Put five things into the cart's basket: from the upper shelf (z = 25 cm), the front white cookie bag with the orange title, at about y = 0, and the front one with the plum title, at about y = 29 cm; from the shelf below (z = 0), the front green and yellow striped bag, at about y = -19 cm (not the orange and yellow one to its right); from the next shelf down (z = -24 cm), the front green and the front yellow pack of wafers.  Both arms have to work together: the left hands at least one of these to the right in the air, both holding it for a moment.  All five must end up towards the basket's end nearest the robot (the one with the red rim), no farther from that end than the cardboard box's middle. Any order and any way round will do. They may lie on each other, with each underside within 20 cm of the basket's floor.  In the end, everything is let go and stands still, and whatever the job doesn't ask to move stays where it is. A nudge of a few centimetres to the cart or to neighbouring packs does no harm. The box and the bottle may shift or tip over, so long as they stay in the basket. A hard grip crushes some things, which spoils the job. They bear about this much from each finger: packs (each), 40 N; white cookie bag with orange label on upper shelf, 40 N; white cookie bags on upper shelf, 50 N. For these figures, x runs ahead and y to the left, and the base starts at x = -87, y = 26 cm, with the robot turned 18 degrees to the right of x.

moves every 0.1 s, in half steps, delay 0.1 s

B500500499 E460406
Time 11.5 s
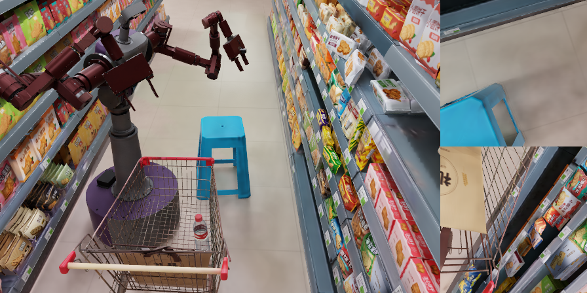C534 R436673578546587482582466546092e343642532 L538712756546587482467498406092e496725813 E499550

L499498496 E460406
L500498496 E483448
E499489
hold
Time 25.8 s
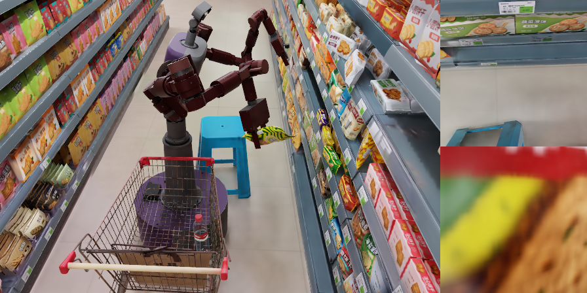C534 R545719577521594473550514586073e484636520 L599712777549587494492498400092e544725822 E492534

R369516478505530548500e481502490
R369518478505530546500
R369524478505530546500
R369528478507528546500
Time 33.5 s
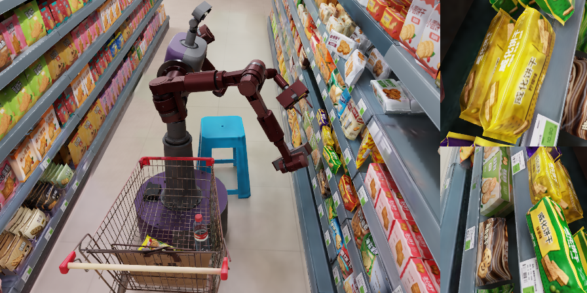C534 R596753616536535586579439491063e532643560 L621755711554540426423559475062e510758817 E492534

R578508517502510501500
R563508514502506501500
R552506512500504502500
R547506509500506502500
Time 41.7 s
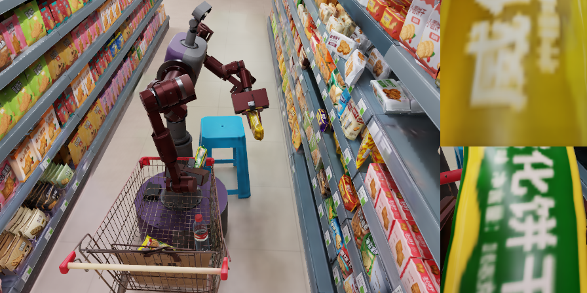C534 R479759587525540588596504471038e456637511 L545731631521569430402516486040e543734757 E492534

R458628522497504495500 L492494494e519474504
R468626522482502494500 Le525472517
R473626517468498493500 L504498501
R487602515464494496500
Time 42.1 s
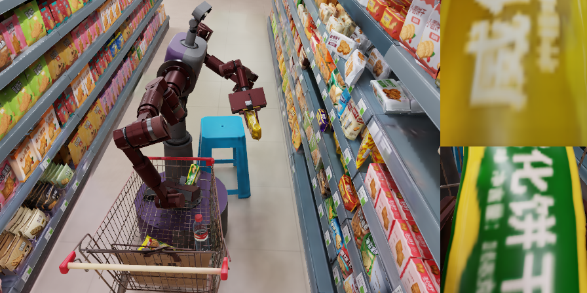C534 R472783591529544585595498469038e437662503 L543730629521568430402516486040e545729755 E492534

R503584512463494499500
R512568514473494498500 Le522472515
R518558516483496496500 Le527466516
R522572522489496496500 L503498503
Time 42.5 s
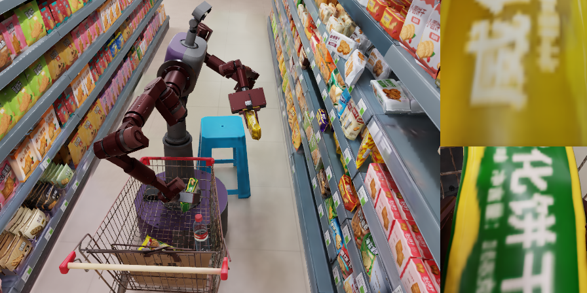C534 R470802593524563573596492475038e419674507 L543730629521568430402515486040e547727756 E492534

R526588525493496496500 L498500500
R526596525495498495500
R523598525 Le520470514
R518588523 Le522468515
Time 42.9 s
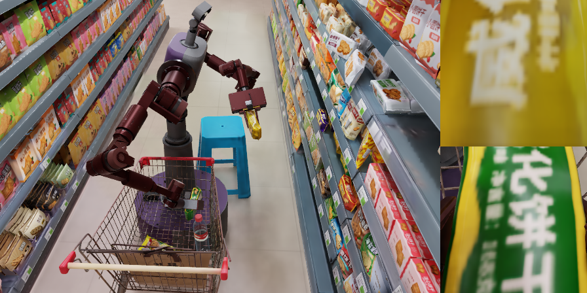C534 R473823598524568569597489477038e405700515 L543729629522568430402516486040e548725757 E492534

R515576519
R507562513
R505552511
R503528505500500500517 Le513480509
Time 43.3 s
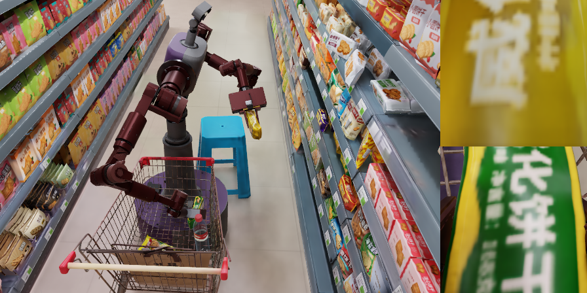C534 R475838601524568569597489477038e403717522 L543729629522568430402516486040e550722758 E492534

R503506503500500500517 Le513482509
R500500502500500500506
hold
hold
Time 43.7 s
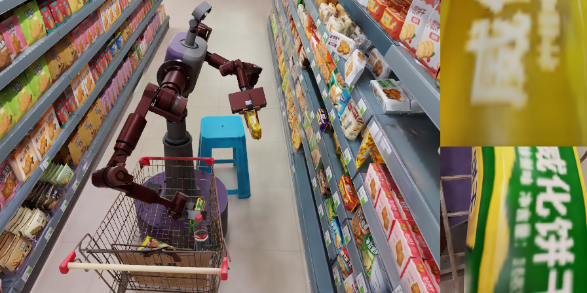C534 R476840602524568569597489477055e402720524 L543729629522568430402516486040e551720759 E492534

hold
hold
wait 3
R499482496
R499462496
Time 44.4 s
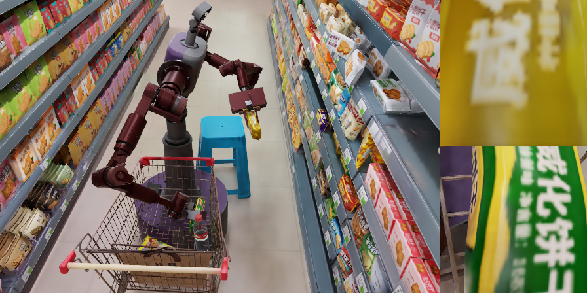C534 R476840602524568569597489477055e402720524 L543730629522568430402516486040e552720759 E492534

R496444493
R493432489
R486410485500496502500
R480390484503494503500
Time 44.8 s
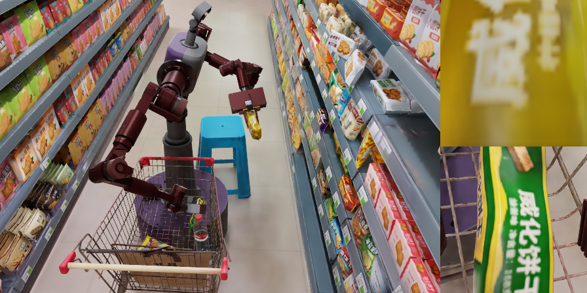C534 R475827601524567570597489477055e405706517 L543730629522568430402516486040e552720759 E492534

R467378483506488509521
R459372485511482512521
R458368487516472517506
R459368491522466524500
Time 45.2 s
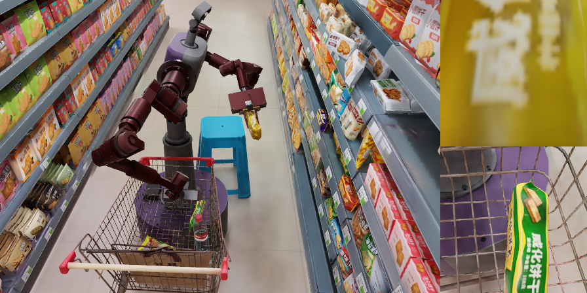C534 R470804598516565575599494485076e416681507 L543730629521568430402516486040e552720759 E492534

R477366491524466521500
R493364489523468517500
R521368487514476509500e604382520
R546372485509484502500e590376534
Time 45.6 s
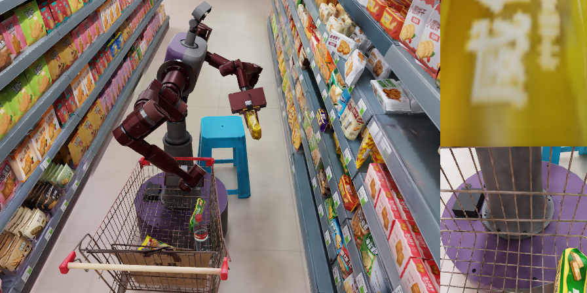C534 R465771596485549586599510511076e439654505 L543730629522568430402516486040e552720759 E492534

R562380483504494499500
R575386486501500494500
R586392490498502490500e516398558
R593398493495504489500e519404563
